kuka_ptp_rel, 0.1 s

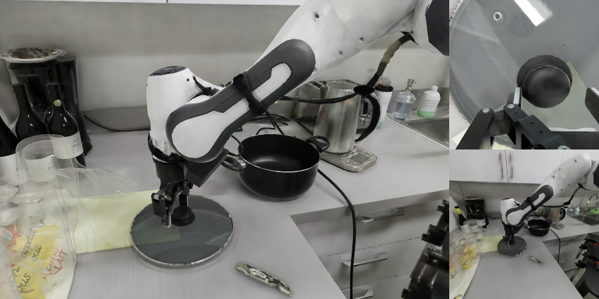R joints 21 62 2 -69 -4 132 9, 691 296 47, 0 0 -100, -27 96 0, 71. Camera 256 654 515, 56 -69 -46, -77 -64 2

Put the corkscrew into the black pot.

PTP_REL {A1 0.00, A2 -0.98, A3 -0.01, A4 -0.63, A5 0.04, A6 -0.38, A7 -0.03}
GRIP(70.3)
